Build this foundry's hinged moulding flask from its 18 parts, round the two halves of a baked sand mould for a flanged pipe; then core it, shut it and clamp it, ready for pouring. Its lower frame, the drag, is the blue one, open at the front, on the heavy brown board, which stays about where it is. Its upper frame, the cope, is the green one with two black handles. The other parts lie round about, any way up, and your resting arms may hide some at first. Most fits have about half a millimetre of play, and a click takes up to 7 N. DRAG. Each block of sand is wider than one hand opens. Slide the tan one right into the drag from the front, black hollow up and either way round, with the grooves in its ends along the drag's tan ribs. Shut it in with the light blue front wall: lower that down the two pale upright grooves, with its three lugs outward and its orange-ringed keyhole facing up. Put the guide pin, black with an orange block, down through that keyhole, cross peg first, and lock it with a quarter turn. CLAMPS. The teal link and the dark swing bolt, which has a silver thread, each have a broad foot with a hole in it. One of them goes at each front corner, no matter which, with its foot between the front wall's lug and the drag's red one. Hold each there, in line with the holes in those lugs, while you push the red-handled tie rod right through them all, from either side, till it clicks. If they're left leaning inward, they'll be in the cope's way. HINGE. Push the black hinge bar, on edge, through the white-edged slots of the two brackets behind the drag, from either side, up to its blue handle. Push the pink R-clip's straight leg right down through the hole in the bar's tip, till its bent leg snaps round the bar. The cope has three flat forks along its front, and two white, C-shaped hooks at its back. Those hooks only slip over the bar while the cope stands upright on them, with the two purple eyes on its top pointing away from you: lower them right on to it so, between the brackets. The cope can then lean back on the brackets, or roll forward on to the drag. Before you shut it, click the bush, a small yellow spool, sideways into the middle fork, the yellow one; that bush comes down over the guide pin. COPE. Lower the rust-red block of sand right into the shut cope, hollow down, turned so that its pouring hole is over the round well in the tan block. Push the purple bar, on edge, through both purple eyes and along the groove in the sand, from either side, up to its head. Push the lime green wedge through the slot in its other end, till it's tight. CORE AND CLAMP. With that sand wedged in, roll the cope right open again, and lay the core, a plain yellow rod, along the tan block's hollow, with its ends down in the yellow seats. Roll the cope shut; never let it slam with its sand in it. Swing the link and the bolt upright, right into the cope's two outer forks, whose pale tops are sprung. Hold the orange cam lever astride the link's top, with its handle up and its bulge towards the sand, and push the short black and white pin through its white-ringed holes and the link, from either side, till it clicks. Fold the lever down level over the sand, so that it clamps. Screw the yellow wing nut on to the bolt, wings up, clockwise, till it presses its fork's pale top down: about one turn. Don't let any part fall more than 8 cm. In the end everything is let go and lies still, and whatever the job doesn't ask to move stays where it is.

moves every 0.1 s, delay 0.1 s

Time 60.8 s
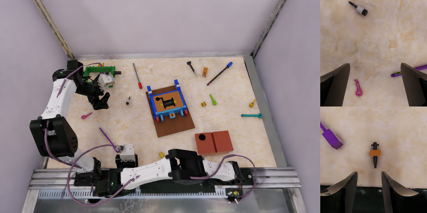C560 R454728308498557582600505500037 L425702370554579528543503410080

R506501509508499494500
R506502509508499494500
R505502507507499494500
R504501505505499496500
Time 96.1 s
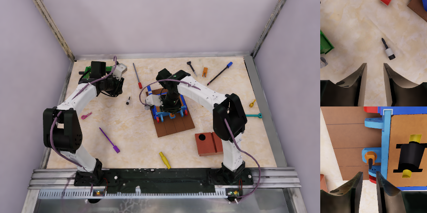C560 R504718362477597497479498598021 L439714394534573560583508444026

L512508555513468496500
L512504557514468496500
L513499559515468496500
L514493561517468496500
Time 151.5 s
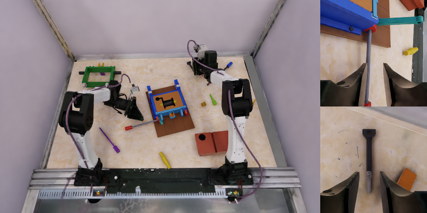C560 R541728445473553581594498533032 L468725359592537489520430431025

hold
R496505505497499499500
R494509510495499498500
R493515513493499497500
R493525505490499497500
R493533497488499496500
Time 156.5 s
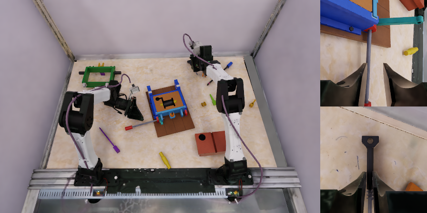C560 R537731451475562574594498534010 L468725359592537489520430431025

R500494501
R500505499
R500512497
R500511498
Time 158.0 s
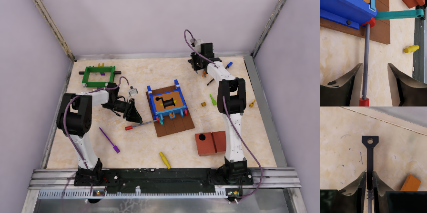C560 R538727447476567570596504529010 L465725356593537493521434428039

R491455458486514515491 L476489493529497496500
R488459454484515516491 L475492493530497496500
R488470451482515517491 L476495494531497496500
R488481449480516517491 L477497493531498495500
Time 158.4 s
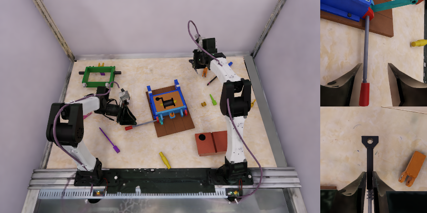C560 R537717439476571566597517518010 L458724353593536504524449417039

R488488447478516517491 L478499492532498495500
R488489448479516517491 L478500493532499495500
R487486449480516517491 L479503492532499495500
R487484449480516518491 L480504493532499495500
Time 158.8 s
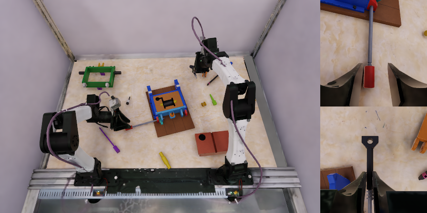C560 R536715425476580554595531496010 L450726350593531518527472408039

R486482450481516518491 L481507491531499495500
R486483450481516519491 L481508490531499495500
R486485448480515519491 L488504493524501496500
R486485448480515519491 L496502492515501496500
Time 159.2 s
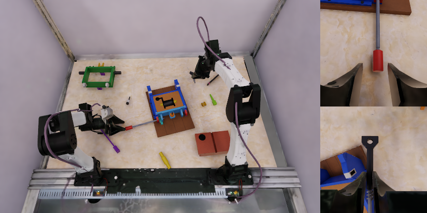C560 R534712415472584546589540480010 L443729349593525527529494404039

R487485449479516518491 L503498491508502496500
R488485450479516518491 L504495492505501496500
R488485450479516518491 L504496492502500496500
R488486449479516518491 L504497492500500496500
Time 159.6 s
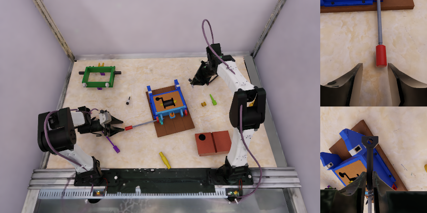C560 R532710402466587535579547461010 L442730349594522527527504404039

R488487449479516519491 L503497492499500497500
R489487450479516519491 L501497496
R490488451478517519491 L500498498
R490489451478517518491
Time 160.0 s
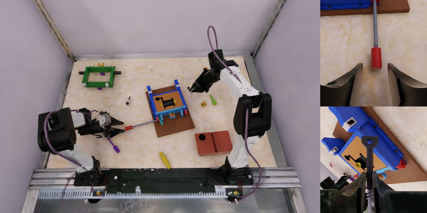C560 R529709390458587526566549443010 L443730347594519527527503404039

R490492451478517518491
R490495451478517518491
R490499452477517519491
R490502456479516518491
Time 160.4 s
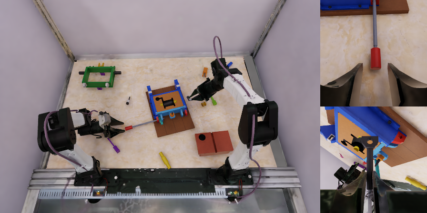C560 R528709374449584515549544424010 L443729347594519527527503404039

R491501469484513515491
R491502477487511513491
R492503484490510512491
R493505484491509511491
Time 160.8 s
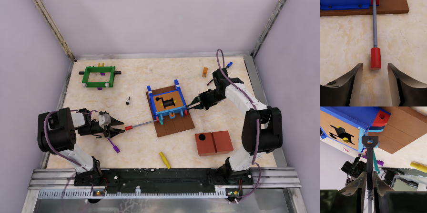C560 R526712366442581510537537415010 L443729347594519527527503404039

R494505485491508510491
R495502488493507510491
R495498492495506508491
R496499494496504507491
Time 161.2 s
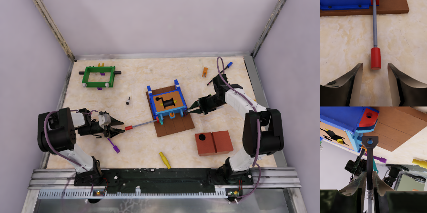C560 R526716363439579508531533411010 L443729347594519527527503404039

R496499497497503506491
R495502498497502506491
R495505498496502505491
R496506497495502505491
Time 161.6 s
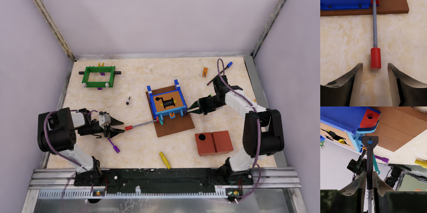C560 R525716364438578510529535411010 L443729347594519527527503404039

R496506496494502504491
R496506494493502504491
R497505493493502504491
R497505492493501504491
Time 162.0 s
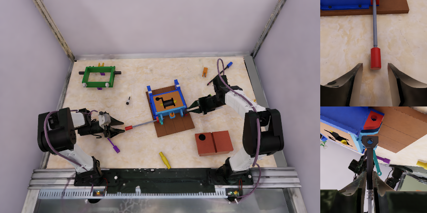C560 R525716365437577512528536411010 L443729347594519527527503404039

R497505492493501504491
R497504493494501504491
R498503494496501503491
R499500497
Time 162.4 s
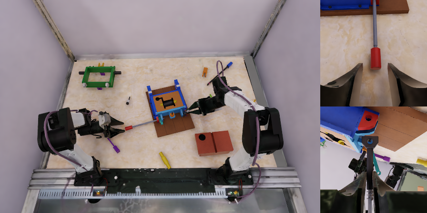C560 R524717363436576508527533410010 L443729347594519527527503404039

hold
R500498502
R501498502
R501498502
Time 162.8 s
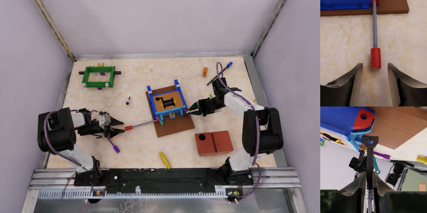C560 R524717362434575507526532409010 L443729347594519527527503404039

R501499502
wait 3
L505505501
L509508502
L512511502499500500500
L512510504
L510509506
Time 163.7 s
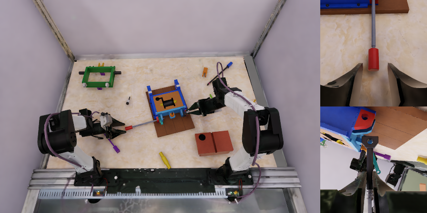C560 R524717362434575508526532409010 L445731346594519528528501404039

L506506507
L506505506
L507505505
L509507503
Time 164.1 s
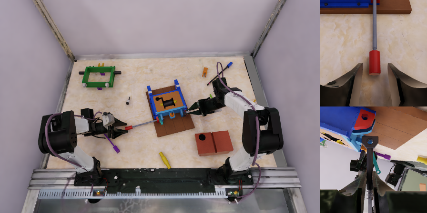C560 R524717362434575508526532409010 L447733348594519528529501404039

L508507502
L505505504
L503504503
L503505501
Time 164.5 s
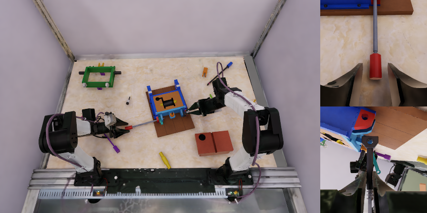C560 R524717362434575508526532409010 L448733349594518528529502404039

L503506498
L504506497
L503506497
L502504498499500500495
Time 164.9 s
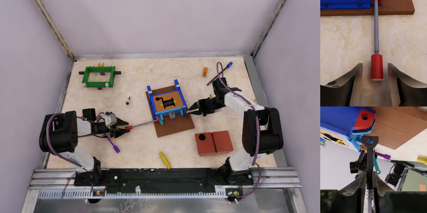C560 R524717362434575508526532409010 L449734349594518528528502404039

L500501500500500500495
L500500500500500500494
L500500501500500500494
L500500501500500500495
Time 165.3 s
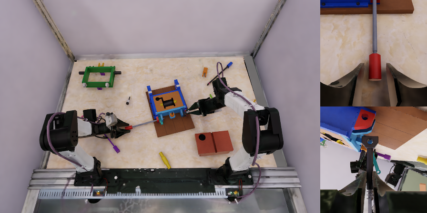C560 R524717362434575508526532409010 L449735348594519528528501404034

L500500501500500500494
L500499500500500500494
L500499500500500500494
L500499501500500500494
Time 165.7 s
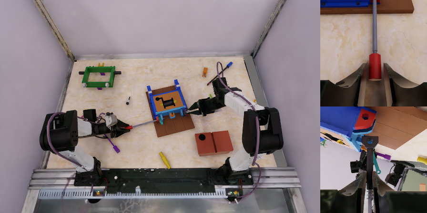C560 R524717363434575508526532409010 L449735348594519528528501404024

L500499501500500500494
L500499500500500500494
L500499500500500500494
L500499500500500500494
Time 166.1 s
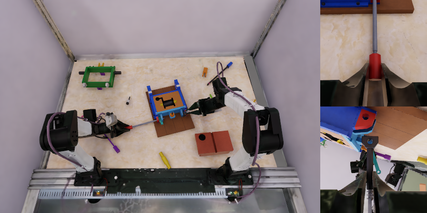C560 R524717363435575508526532409010 L449735348594519528528501404018

L500499501500500500495
L500499500500500500495
L500499500500500500507
hold
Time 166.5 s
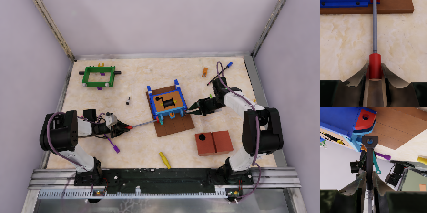C560 R524717363435575508526532409010 L449735348594519528528501404018

hold
hold
L500497501500500502500
L500494501500500504500
L500492501499500506500
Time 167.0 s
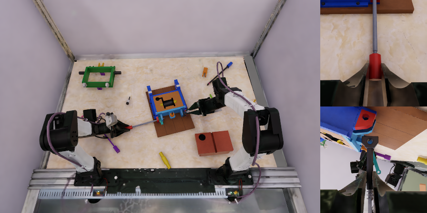C560 R524717363435575508526532409010 L449735348594520528528501404018

L500491502499501506500
L500494502499501504500
L500496502
L500498501
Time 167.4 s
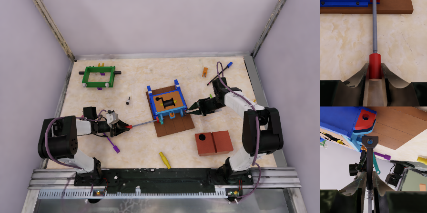C560 R524717363435575508526532409010 L449733348593525527528499404018

L500499501
L500498502503501501500
L500498502503501501500
L500498502503500501500
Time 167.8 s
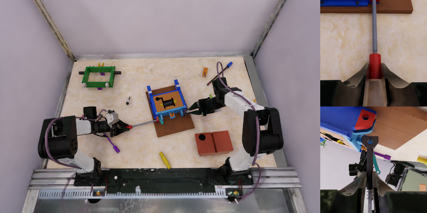C560 R524717363435575508526532409010 L449733348593526527528499404018

L500498502
hold
hold
hold
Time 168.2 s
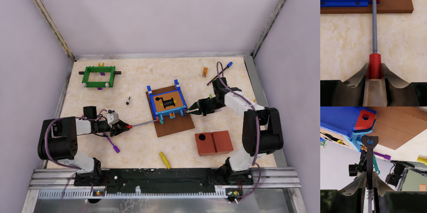C560 R524717363435575508526532409010 L449732348593526527528501404018

L503500501
L506499502
L508499503
L510499503
L510499503
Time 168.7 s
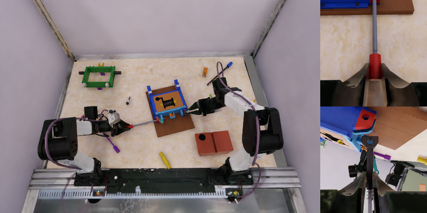C560 R524717363435575508526532409010 L451732349593526527528502404018

L510500503
L510500503
L509500503
L506501501
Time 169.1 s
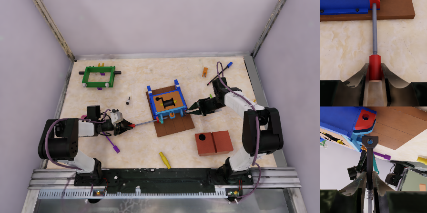C560 R524717363435575508526532409010 L454732350593526527527503404018

L503501500
L501501500
hold
hold
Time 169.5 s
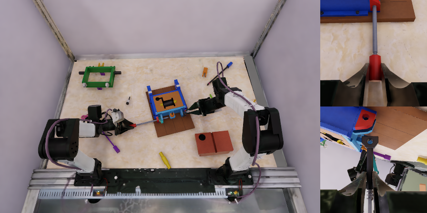C560 R524717363435575508526532409010 L455732350593526527528502404018

hold
hold
hold
hold
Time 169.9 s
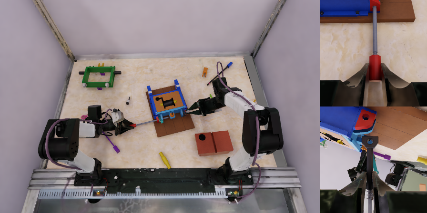C560 R524717363435575508526532409010 L455732350593526528528502404018

hold
hold
hold
hold
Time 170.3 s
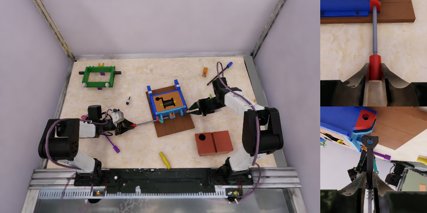C560 R524717363435575508526532409010 L455732350593525528528502404018

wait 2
L503501500
L506501501
L508501502
L508501503
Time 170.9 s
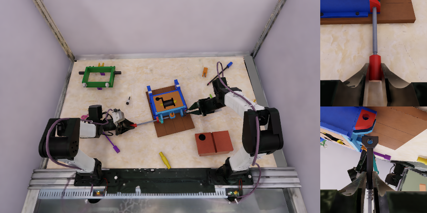C560 R524717363435575508526532409010 L456732350593525527528502404018

L508500502499500499500
L509500502
L509500502
L510499502
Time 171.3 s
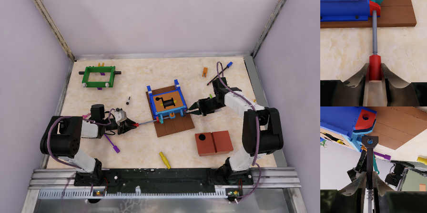C560 R524717363435575508526532409010 L458732351593525527527502404018

L509499503
L509499502
L506500501
L504500501
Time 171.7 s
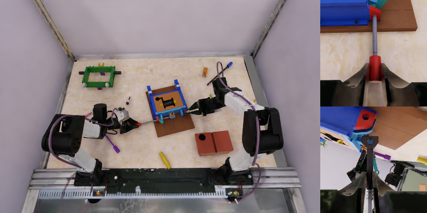C560 R524717363435575508526532409010 L461732352593525527527502404018

hold
hold
hold
hold
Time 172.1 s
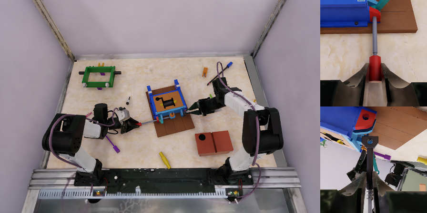C560 R524717363435575508526532409010 L462732352593525527527501404018

L503500501
L506500501
L508500502
L509500502
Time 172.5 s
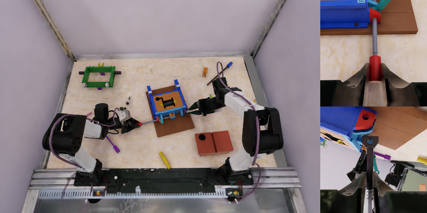C560 R524717363435575508526532409010 L463732352593525527527501404018

L509500502
L509500503
L510500503
L510500503
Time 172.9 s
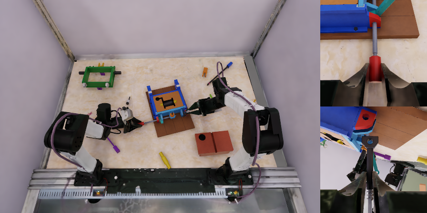C560 R524717363435575508526532409010 L466732353593525527528502404018

L507499502
L507499503
L508498503
L508498503
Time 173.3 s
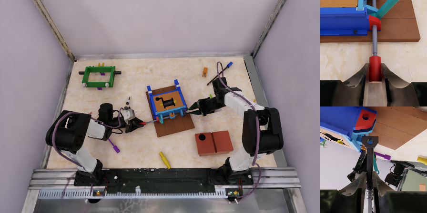C560 R524717363435575508526532409010 L467732353593525528528502404018

L506498502
L504498502
L503498502
L503498502
